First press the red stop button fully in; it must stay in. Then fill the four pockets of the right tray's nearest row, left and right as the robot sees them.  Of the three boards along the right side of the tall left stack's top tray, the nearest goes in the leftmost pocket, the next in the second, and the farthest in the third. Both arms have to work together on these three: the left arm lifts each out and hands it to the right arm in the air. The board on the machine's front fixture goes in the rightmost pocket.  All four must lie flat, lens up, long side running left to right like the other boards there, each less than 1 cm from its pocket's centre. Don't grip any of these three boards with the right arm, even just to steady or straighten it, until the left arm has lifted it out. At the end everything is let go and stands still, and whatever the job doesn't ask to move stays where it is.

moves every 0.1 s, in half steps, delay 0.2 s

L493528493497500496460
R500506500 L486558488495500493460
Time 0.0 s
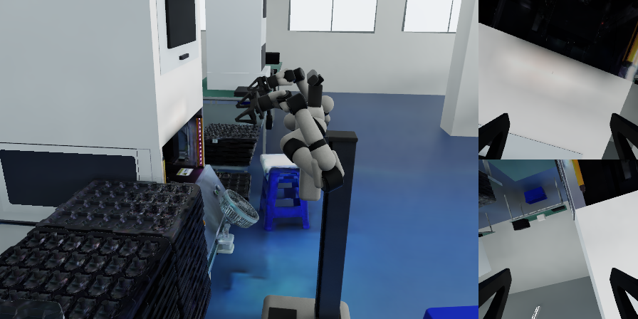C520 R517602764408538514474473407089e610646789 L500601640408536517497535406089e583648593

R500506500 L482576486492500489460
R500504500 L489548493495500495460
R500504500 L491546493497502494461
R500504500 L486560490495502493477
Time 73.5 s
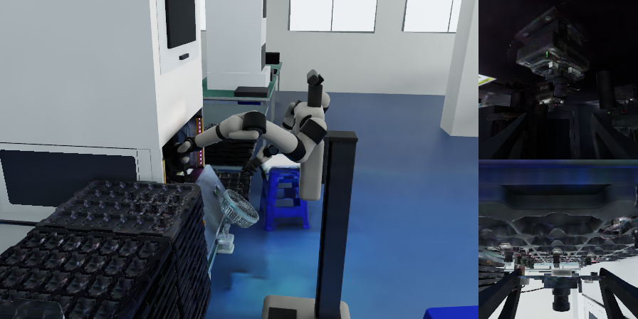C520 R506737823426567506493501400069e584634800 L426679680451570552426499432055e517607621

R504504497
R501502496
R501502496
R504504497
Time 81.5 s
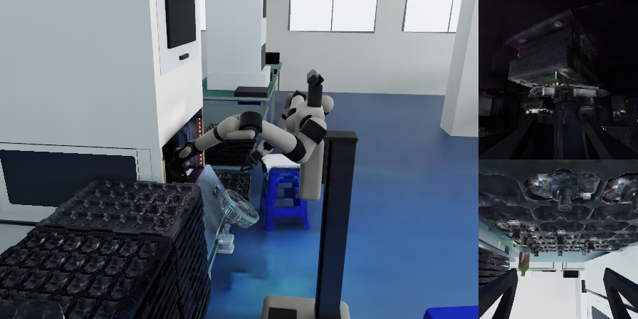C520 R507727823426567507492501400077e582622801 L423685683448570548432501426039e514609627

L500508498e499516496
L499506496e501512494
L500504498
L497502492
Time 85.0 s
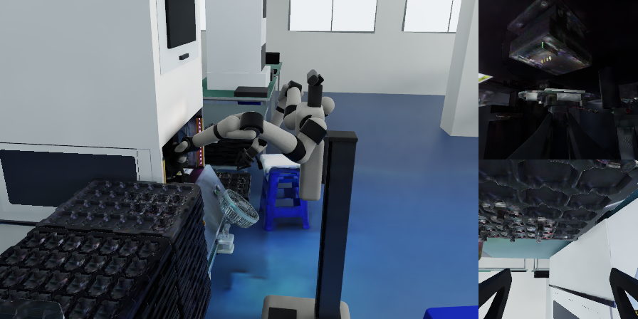C520 R499715795429569487517499401088e574607799 L427679682454571553424500435013e516607624

R484474462502486500500 L520484511499508504490
R487474449502484498500 L532492512496512503490
R478466432500480500500 L541494518496516501490
R482474460502486502500 L524490515498510502490
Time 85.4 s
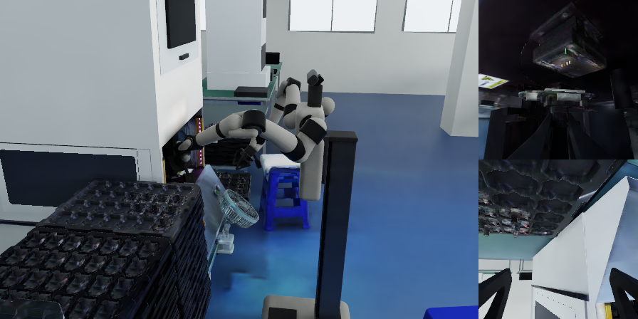C520 R497711786431570481524498403088e572604798 L432679683457573554421498439013e517605622

R488478459502486502500 L524488515500510502490
R488476447502484500500 L533492516498512502490
R482466430500480502500 L541492518496516503490
R486474462500486502500 L526490514498510502490
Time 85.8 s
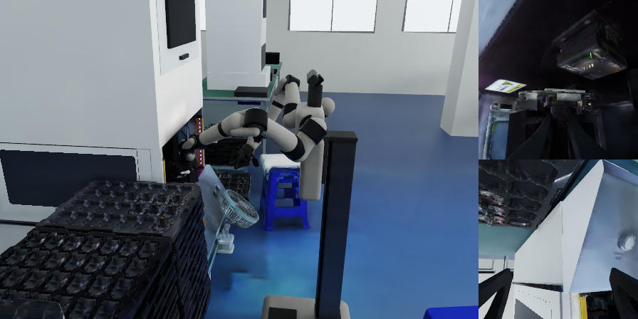C520 R493705774433569473536498407088e570600796 L439678686462574555416496446013e519603620

R492480461500488502500 L522488513500510502490
R492476447500484502500e504496499 L533492516498512502490
R486464429499480504500e502496500 L543492520496516503490
R486474460499486504500 L526492514498510502490
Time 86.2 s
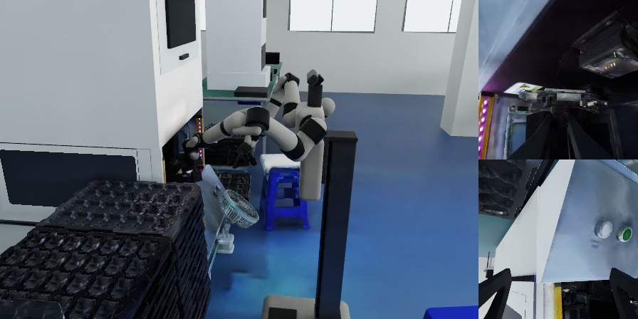C520 R491700764435568466545498411088e570598796 L445678689466575557412495453013e520601618

R490478457498486502500 L522490513498510502490
R492476445498484502500 L533492516498512502490
R490468427497480505500 L543494520496516503490
R500484456496490501500 L526492512498510502490
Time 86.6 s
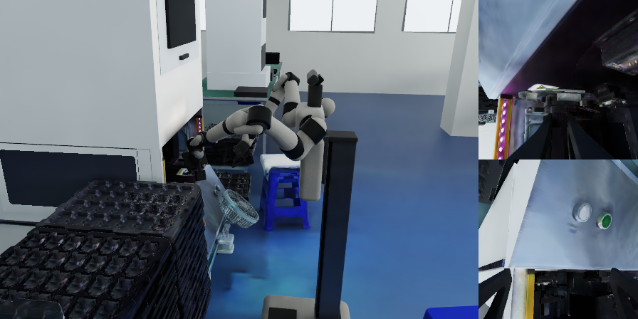C520 R488695755436566460553500415088e569597795 L451677691469575558409494459013e522600617

R500486458496490501500 L524492511498510502490
R498482446496486503500 L532492514498514502490
R494470428495480505500 L545494520496516501490
R500486458496488501500 L528492514498510500490e505482503
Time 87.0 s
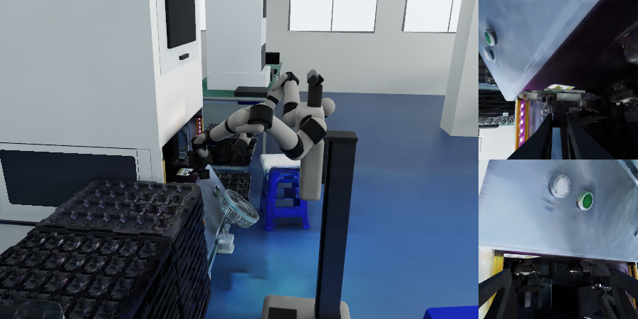C520 R485688742438562452562501422088e568597795 L458677693473576559406492468013e523598616

R504490457496488501500 L526492514498510502490
R502484445496486501500 L532492514496512503490
R498474430495480505500 L545498518496516501490
R502490457496488501500e490510497 L528494512498512502490
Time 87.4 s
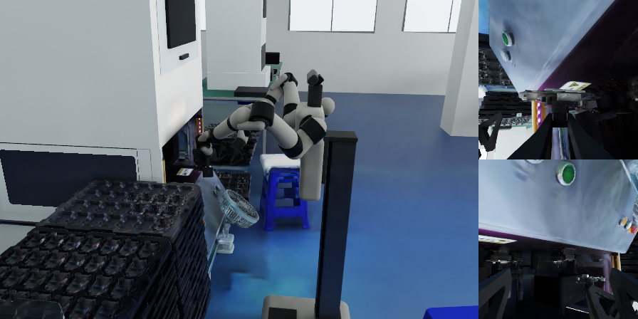C520 R484684733441559445568500427088e566598795 L463677696477577559404491474013e524596616

R502492457496488501500 L526492512498512502490
R500482445496486503500 L535494515498512502490
R497474436495482505500 L543494518498514500490
R498486458496488501500 L528494512498510500490
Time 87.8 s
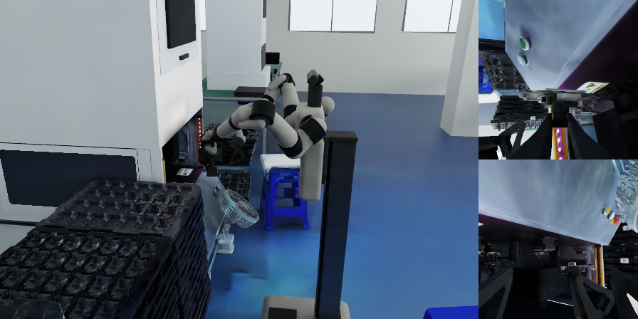C520 R484679722445556438575501434088e563598793 L469677698481578559402490482013e524595616

R499494468498490500500 L520494509498510502490
R496490470498492502500e490512497 L521494509498510502490
R497486466496490503500e492516499 L526496510498508500490
R499496478496494499500 L520494509498506500490
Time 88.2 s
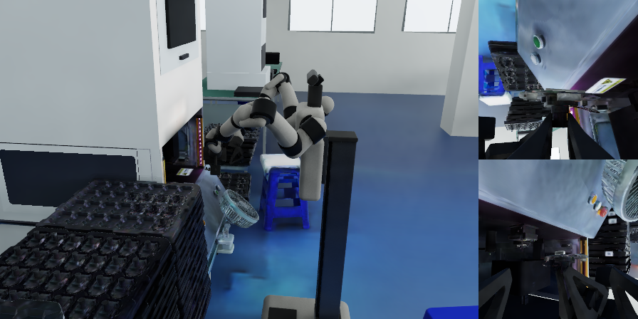C520 R484675713449554433581502441088e559598791 L474676700484579559401489488013e525593616

R498498484498496498500 L515494508498506502490
R500496484500494500500 L513498504
R498496486 L511498505498504500490
R498496488498496500500e498512502 L507496503
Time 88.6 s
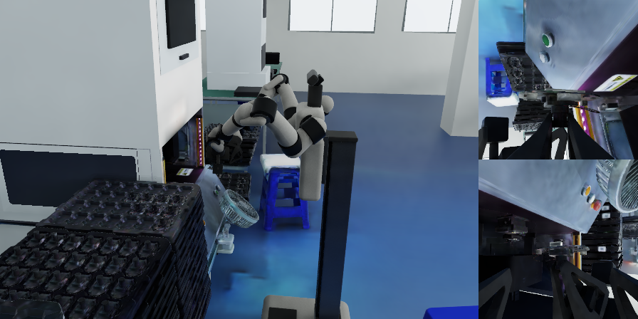C520 R483674709451553430583502444088e557599790 L477676701486580559401489492013e525592616

R498494488e501516504 L509496505500504502490
R501498490498496500500 L511498505500506500490
R497500494 L509498505
L505496503
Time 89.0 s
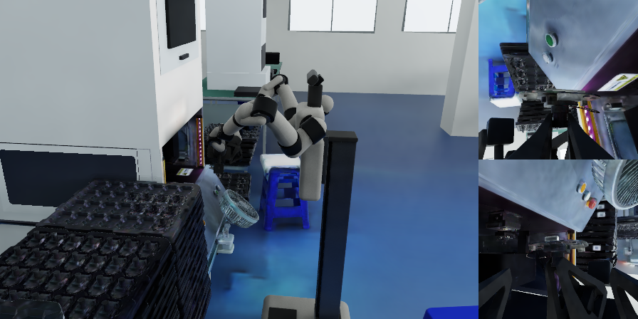C520 R483673706453552429584502446088e556599789 L479676701487580559401489493013e526592616

L501496504
L503496504
L501496504
L501496504
hold
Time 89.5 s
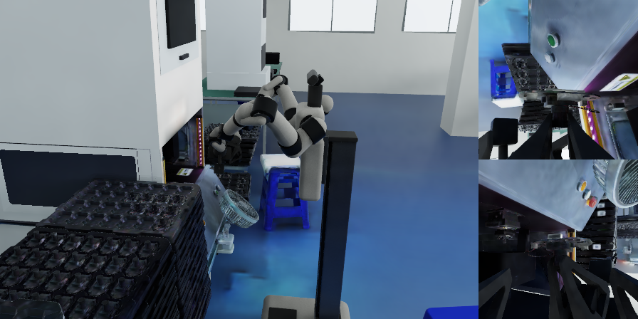C520 R483673706453552428584502446088e556600789 L479676701487580559401489494013e526592616

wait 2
R495508491
R489518481
R489524479498498498500
R490524483
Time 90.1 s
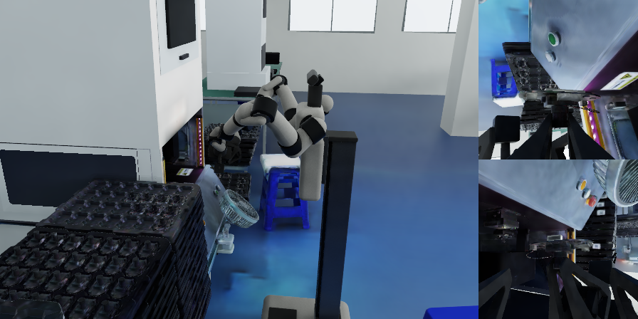C520 R482674704453551428585502447088e554601788 L479675702488580559401489494013e526592616

R490518487
R497510490
R495508495
R493510493
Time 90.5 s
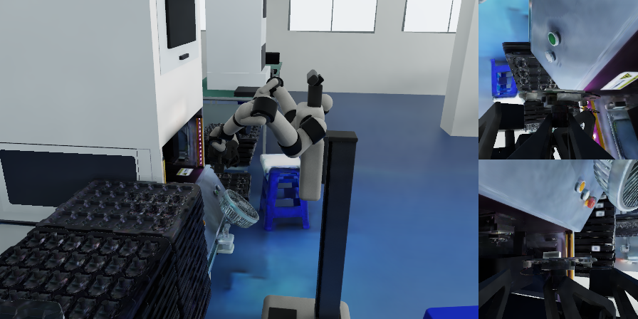C520 R480677701455551427585500448088e549602786 L479675702488580559401489494013e526592616

R491510491e482496486
R493512491e482496484
R493512495
R492508501
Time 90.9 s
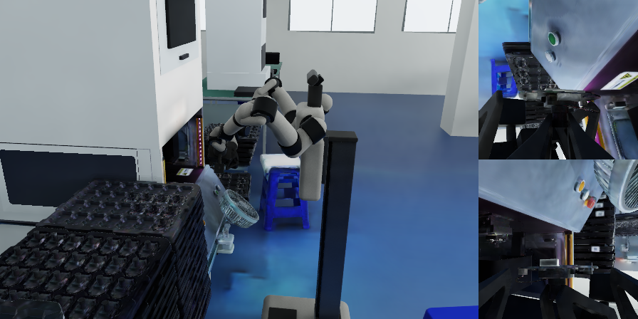C520 R479679698455550426586501448088e547602784 L479675702488580559401489494013e526592616

R496506503
R497502505500500500463
R497502505500500500463
R498502502500500500476
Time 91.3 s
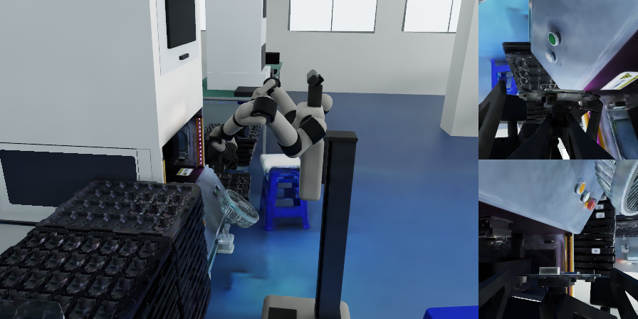C520 R479679698455550426585501448076e546602783 L479675702488580559401489494013e526592616

R502504500500500500484
R502502500500500500484
R502502500500500500484
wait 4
L500500500500500500514
L500500500500500500514
L500500500500500500513
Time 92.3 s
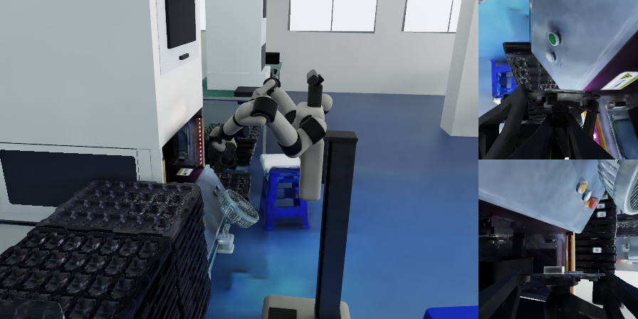C520 R478679699454550426585500448068e546602783 L479675702488580559401489494014e526592616

hold
hold
hold
hold
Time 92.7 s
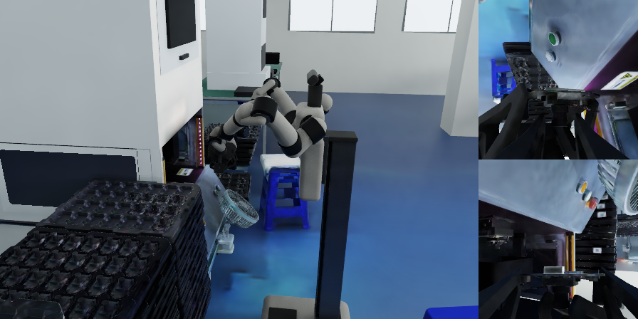C520 R478679699454550426585500447068e546603783 L479675702488580559401489494026e526592615

R502502512 L501492492500500500515
R503506524 L502484484500500500515
R507514546502508498490 L503482479498500500509
R512514559500514498490 L503488479
R518520568500518498490 L505492481
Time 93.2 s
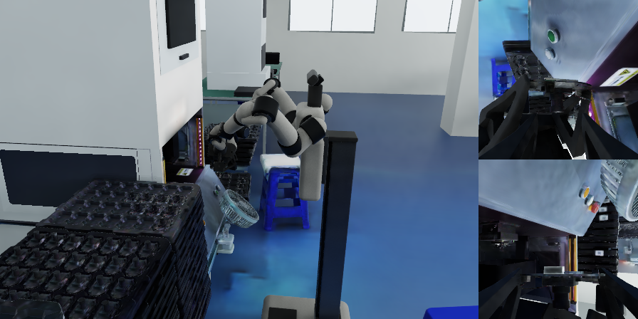C520 R479682704453551428584500445068e548604785 L479672700487579559401488495040e527591614

R507506546500512502490 L504496487
R504506544502512502490e529498518 L504496487
R508510553502516500490e535500521 L506494485
R512518569502520498490 L506488485500498500500e513470504
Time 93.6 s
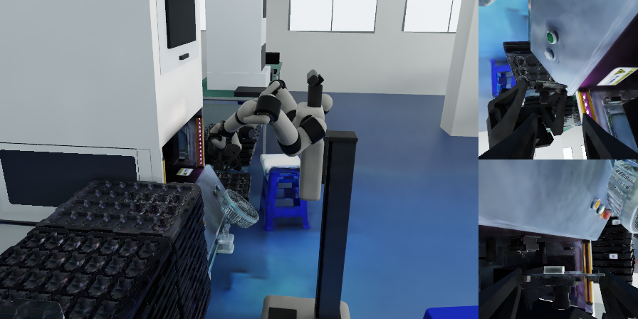C520 R482687717446553435576498435068e557607792 L479671697487580559401488494040e529588613

R506504544500512502490 L505490493e510486499
R504504544500512502490 L504492487500496498500
R508508555502516500490 L505492481499494496500
R512518571502520498490 L507488477502494498500
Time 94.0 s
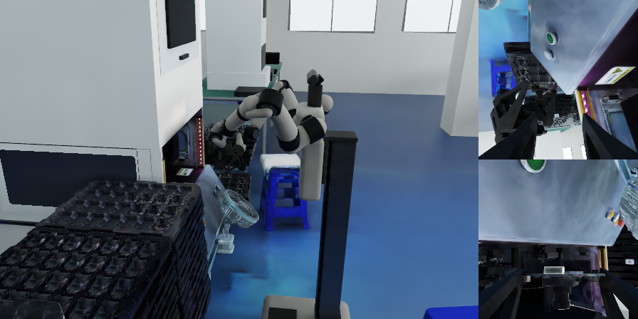C520 R484690726440553440570498429068e563608796 L479669696486580559401487494040e531584613

R504504542500512502490 L506492483
R502502542500512502490 L506492485502494498500
R506510556502516502490 L508490483502492498500
R510518569502520500490e540508512 L509490479502490498500
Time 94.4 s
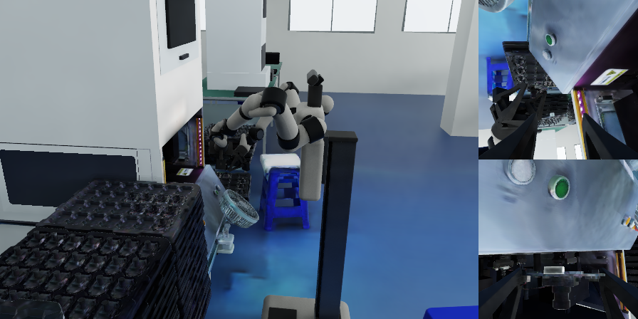C520 R487695739434556449559496420068e572611799 L480667692484579559401488489040e534583611

R500502544502512502490e525502506 L502494484500492498500
R496498545501512504490 L502494486500492498500
R501506561502516502490 L504494483502490498500e516516471
R509520576504520497490 L507494479504488497500e519522465
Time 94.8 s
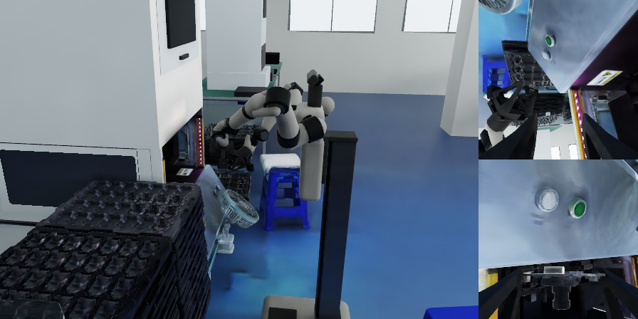C520 R489698747431556455552496415068e576611800 L481665689482579558402489485040e537583608

R501506546502512502490 L504496487502492498500
R497504549505512503490 L504496485500494498500
R507512560502516502490 L504494483500492500500
R513522575504518497490 L505494479502490498500
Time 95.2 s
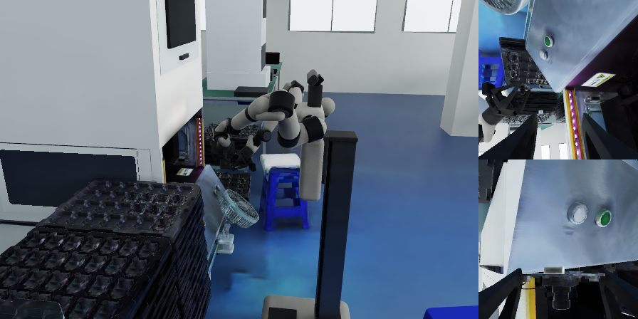C520 R492702760426557465539495408068e577608800 L482664685480579558403491478040e540585603

R503510548504512499490 L504496487502492500500e515522476
R501506546502512502490 L502492488502492500500e516526473
R507512562500516500490 L506494485502492498500
R513522577501520496490 L505492481502490498500
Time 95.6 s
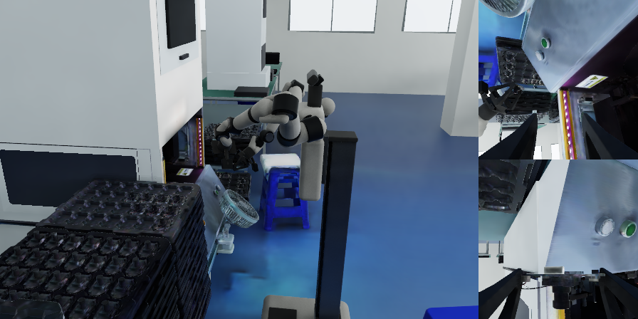C520 R494706771423559474530496405068e577608800 L482663682477578558404492472040e544591598

R505510548500512500490 L507496489502494500500e515572464
R504508544500512500490 L506502487504492497500
R508516557500516498490 L508502483501490496500
R514524571500520498490 L505496481504490497500
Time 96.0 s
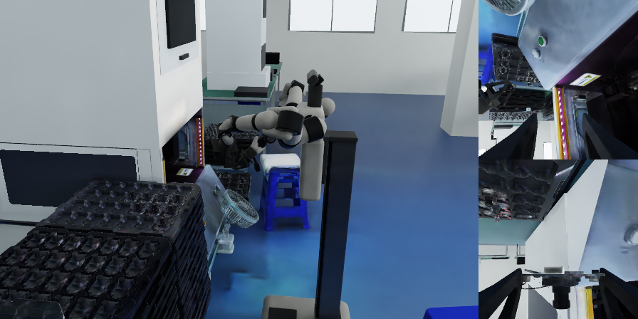C520 R496709781422560482521497402068e578608800 L483661680475578557405492468040e547600593

R507512546500514500490 L506500487504494497500
R510516543500514498490 L508502487503492495500
R512520557500518498490 L510498484501492496500
R516528572500522498490 L507496481501490496500
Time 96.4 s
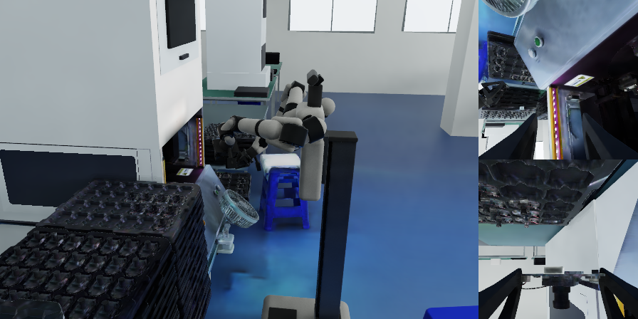C520 R497712793421561491510498400068e579610800 L483660676471578556407493463040e550609590

R513520547498514498490 L506502487501492496500
R512518543498512498490 L506500487502492498500
R512520555500516498490 L508498485502492498500
R516528572499520496490 L509500480503490495500
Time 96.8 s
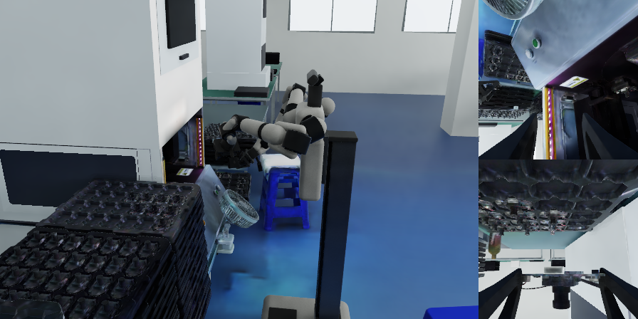C520 R500716804422562500498498400068e581613801 L484658673469577555409494458040e552614588

R510520545497514496490 L508502487501492496500
R508516543498514498490 L506500487502492498500
R508518555500516500490 L506498485502492498500
R514526569500520498490 L507498481503490495500
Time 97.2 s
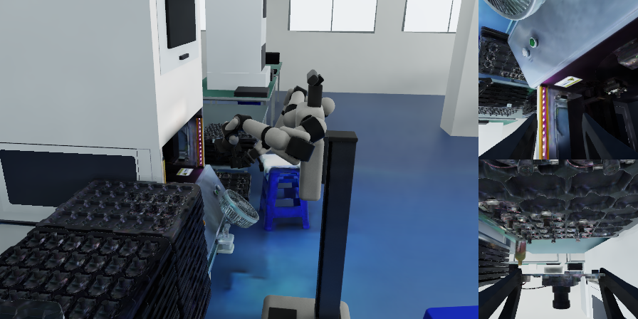C520 R503720816424564510486499401068e582617801 L484657671467577555412495453040e555619587

R512520545498514498490 L506500487501492496500
R510518541498514498490 L506498487502492498500
R510520555500516498490 L508498483502492498500
R513522565500518498490 L507498481501492496500
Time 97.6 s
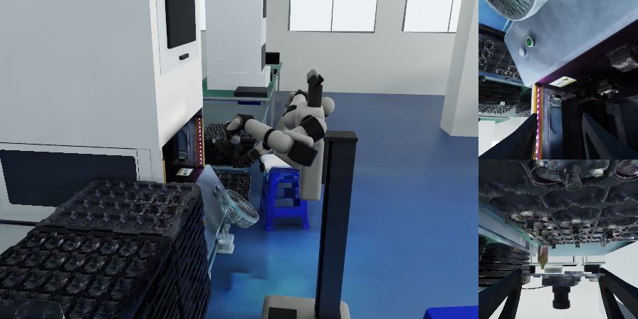C520 R505724827426565519475500403068e585622801 L485655668464577554415497448040e558623586

R512520545498514498490 L506502487501492496500
R510526527498510498490 L505498489502494498500
R503528520498506500490 L505498489502494498500
R504528516498506500490 L505500489
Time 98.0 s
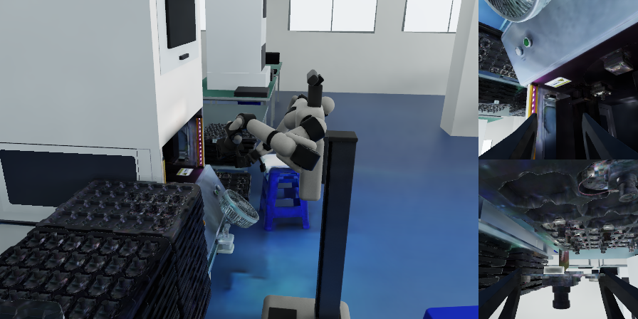C520 R507729838429565527465500407068e589630801 L486655664463576553417498444040e560626586

R510528511 L503500492500496498500e514500502
R507522507498504498490 L503500493e513498504
R501514510 L505510495501496494500
R497510508e519536489 L510518497503496492500
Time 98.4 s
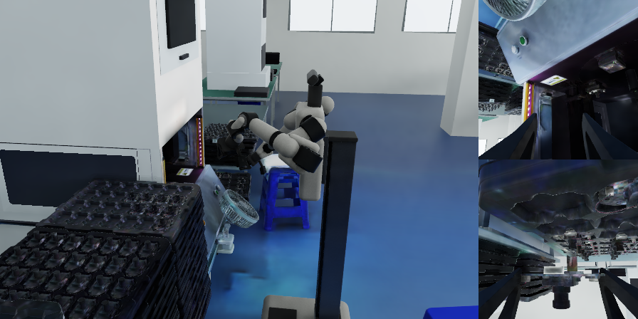C520 R509733841431566529461500408068e593637800 L486652663459576551419495442040e561627586

R497508510500502502490 L503504493
R495504509 L501500492
R501510506500502500490 L501500494
R496502503 L503500495
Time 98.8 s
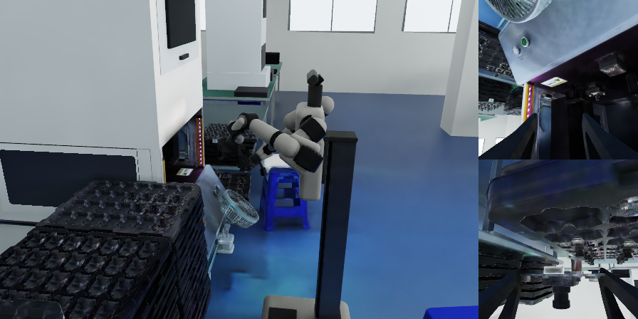C520 R510737842432566530460500408068e596643798 L487654663461576552419499441040e562627586

R492496501 L501502496
R494494503
R494496503
R496496503
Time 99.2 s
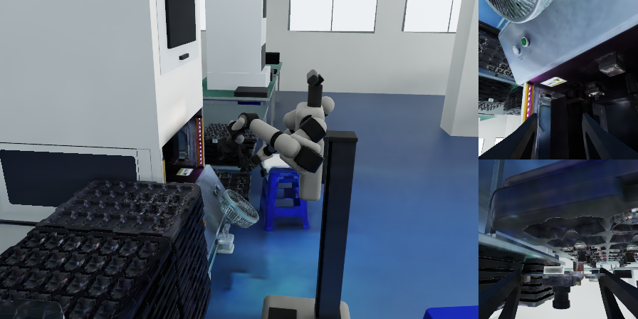C520 R510737843432566531459500409068e596645797 L487654663461576552419499441040e562628586

R496496501
R496496501
R498498498
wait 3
R492512499
R488520498500496500490
R487518496
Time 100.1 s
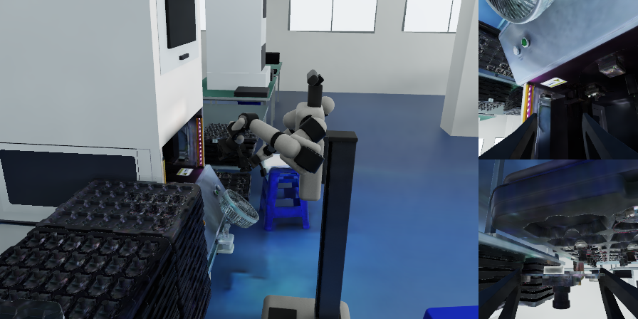C520 R509737843432566531460501408068e596646797 L487654662462576552419500441040e562628586

R493516495
R494514501
R498516500
R500518498
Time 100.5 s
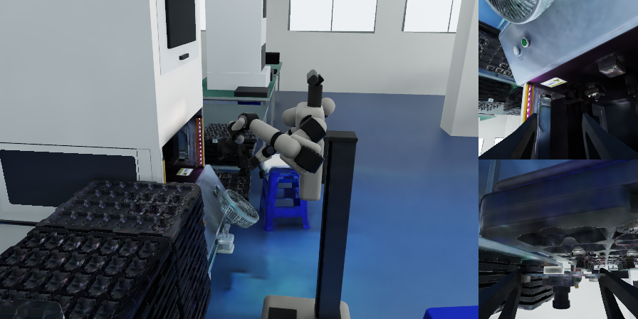C520 R507741843431566530461501408068e594652794 L487654662462576552419500441040e562628586

R500516498
R500516500
R500512498
R500506498
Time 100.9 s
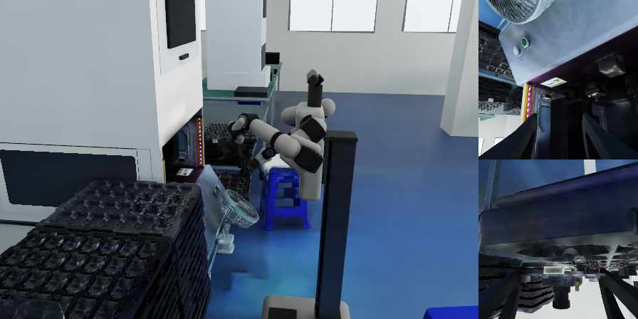C520 R507743843431566530461501408068e593654793 L487654662462576552419500441040e562628586

hold
hold
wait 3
R500502500500500500514
R500502500500500500510
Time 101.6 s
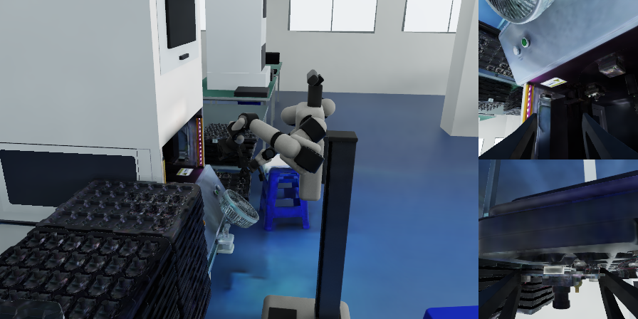C520 R507744843431566530461501408068e593655792 L487654662462576552419500441040e562628586

R500500500500500500508
hold
hold
hold
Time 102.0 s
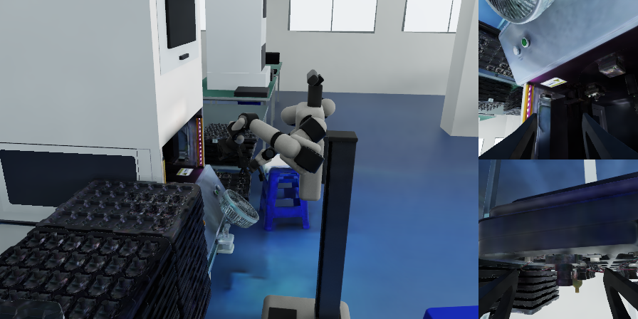C520 R507744843431566530461501408077e593654793 L487654662462576552419500441040e562628586

R502476498
R502452498
R503434490499496494500
R511436476500494488500
R516446443497486480500
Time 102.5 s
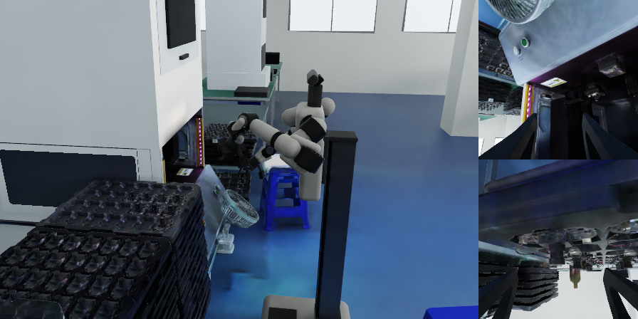C520 R506734841431567528462499408077e590640797 L487654662462576552419500441040e562628586

R523454424496482470500e395328515
R522446414497478468500e414350494
R497424426499480478500
R486422431497482482500
